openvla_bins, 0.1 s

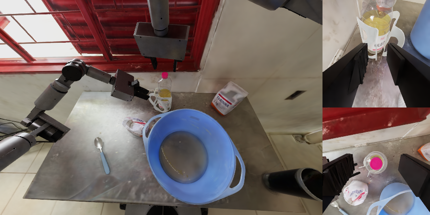R 15 -169 441, 10 19 98, 98 17 -13, 72. L -81 -68 572, 78 29 56, 14 79 -60, 29. Base. Head 3 57. Camera 580, -2 -54 -84

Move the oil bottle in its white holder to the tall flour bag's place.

128 128 128 128 128 128 254 129 129 129 128 128 128 99 128 128 128 128 128
